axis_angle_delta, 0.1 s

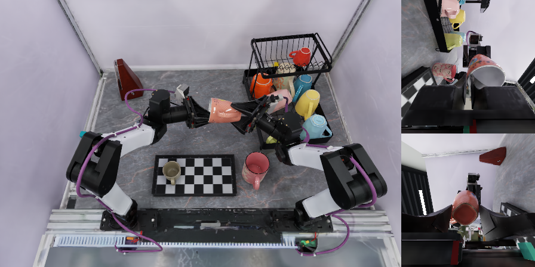R 313 -63 252, 60 79 9, -3 14 -99, 71. L 308 5 225, 28 -95 -16, 5 -15 99, 8. Camera -171 20 942, 50 3 -87, 1 -100 -3

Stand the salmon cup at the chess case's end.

right position: -0.1 0.1 0.0; rotation: 0.52 0.79 0.34 1.7; gripper: 3.1
left position: 0.2 0.1 0.2; rotation: -0.03 -1.00 -0.01 2.1; gripper: 0.0
